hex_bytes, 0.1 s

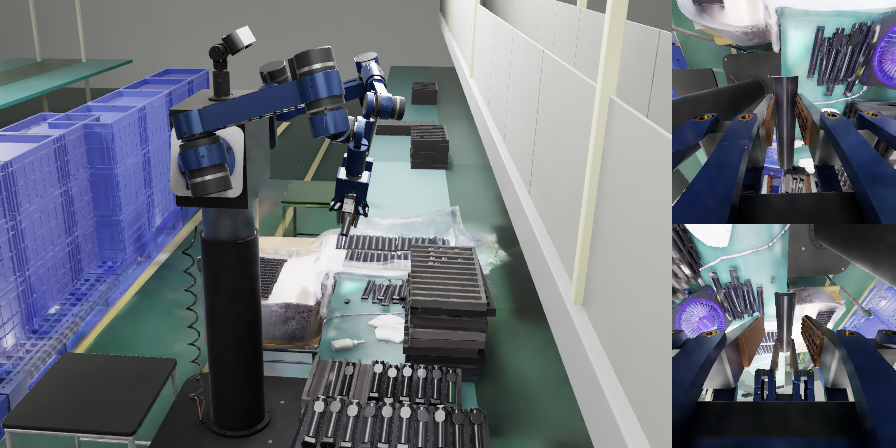R 31 651 1809, -7 86 51, -98 -15 10, 39. L 34 676 1894, -16 99 2, 98 16 -11, 20. Camera 928, 0 34 94, 100 0 0

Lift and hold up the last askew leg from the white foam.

82580186D800800800790800800800800800800FFF
